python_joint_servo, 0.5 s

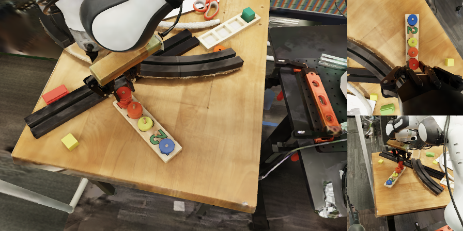R joints 3 37 0 -94 10 123 47, 651 61 69, -14 15 -98, 76 65 -2, 36. Camera 525 410 634, 1 -45 -89, -100 -1 0
arm.servo_j([0.048, 0.645, 0.001, -1.636, 0.168, 2.151, 0.813])
arm.gripper.move(0.036)

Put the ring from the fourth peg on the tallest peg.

arm.servo_j([0.027, 0.643, 0.026, -1.650, 0.188, 2.146, 0.761])
arm.gripper.move(0.000)
